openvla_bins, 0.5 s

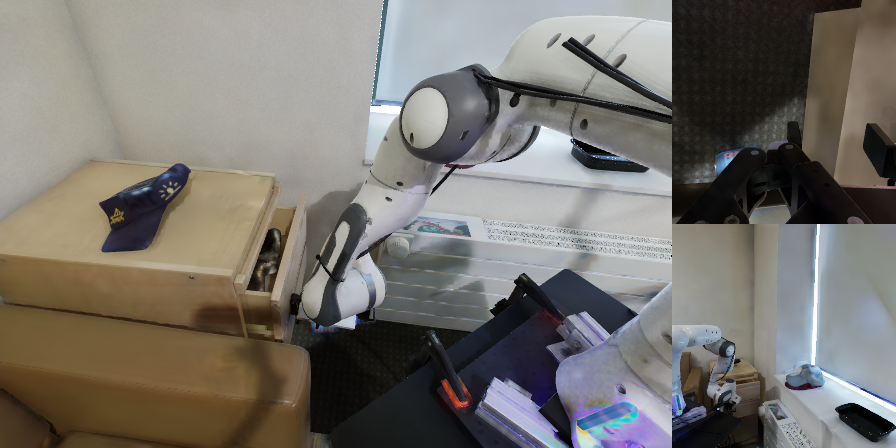R -78 273 903, -32 73 61, -95 -27 -17, 52. Camera 485, 6 -77 -63

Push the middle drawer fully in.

100 126 129 128 128 128 148
